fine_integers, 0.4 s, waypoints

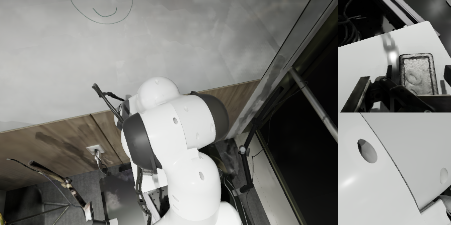R 293 97 79, -67 21 -72, 31 95 -1, 76. Camera 15 69 1047, 48 -13 -87, -27 -96 0
29334,9663,7883,-3750,-23437,-1390,7627

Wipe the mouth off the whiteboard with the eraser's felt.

28655,9719,6804,-3597,-23708,-1418,7691
